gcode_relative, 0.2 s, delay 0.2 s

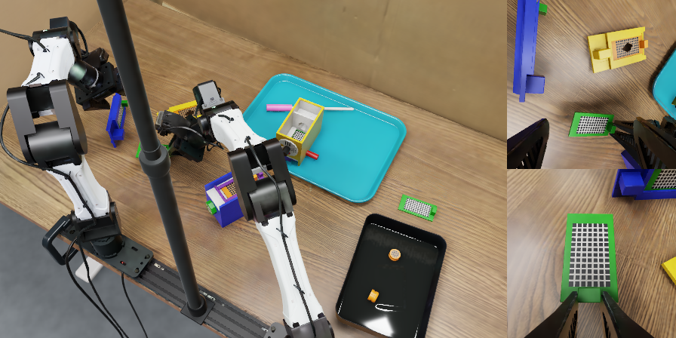R 271 269 66, -26 67 -69, 91 40 5, 15. L 270 408 177, 42 -19 -89, 60 -68 43, 65. Camera -259 -285 1067, 48 29 -83, 51 -86 -1

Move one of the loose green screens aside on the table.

T1 G91 G1 X-1.2 Y-0.7 Z-0.6 A0.0 B0.0 C-0.2 S0.0
T2 G91 G1 X0.0 Y0.0 Z0.0 A0.0 B0.0 C0.0 S65.9
